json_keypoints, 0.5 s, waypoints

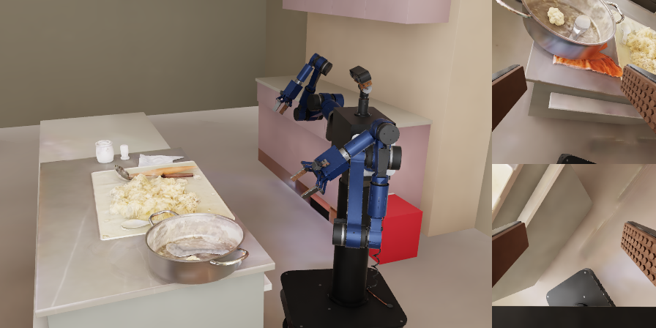R 251 -504 219, 56 2 -83, -53 -76 -37, 75. L 327 525 226, 79 -1 -61, 28 -88 38, 75. Base. Camera 613 2021 863, -7 -94 -34, -100 8 0
{"right": {"points": [183.2, -505.6, 318.5, 275.9, -467.4, 237.1, 225.5, -540.2, 201.4]}, "left": {"points": [232.1, 525.5, 298.5, 340.9, 482.8, 243.6, 314.0, 566.8, 207.6]}, "base": [0.0, 0.0, 0.000]}

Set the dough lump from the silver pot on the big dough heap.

{"right": {"points": [183.3, -505.4, 318.5, 276.0, -467.1, 237.2, 225.7, -539.9, 201.6]}, "left": {"points": [232.1, 525.3, 298.3, 340.9, 482.7, 243.4, 314.0, 566.7, 207.4]}, "base": [23.0, -10.4, -0.041]}
